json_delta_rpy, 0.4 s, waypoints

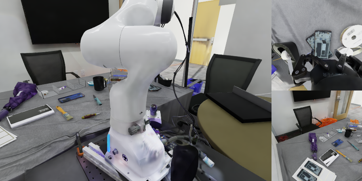R 460 -556 49, 0 0 -100, 34 94 0, 88. Camera -315 224 433, 72 -58 -38, -63 -78 0

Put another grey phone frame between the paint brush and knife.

{"arm": {"position": {"x": -1.2, "y": -4.0, "z": -37.7}, "rotation": {"roll": -0.2, "pitch": 0.1, "yaw": 0.2}}}
